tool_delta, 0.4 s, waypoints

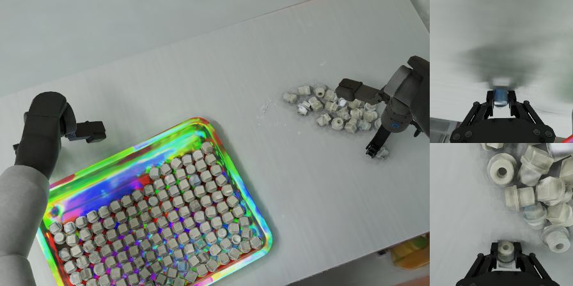R 366 1145 417, 2 100 -8, 64 5 76, 23. L -404 1145 374, -40 92 -3, 39 14 -91, 21. Camera 1162, 0 94 35, 100 0 0

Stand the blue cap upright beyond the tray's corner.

R500500500500500500477 L502500499500500500515
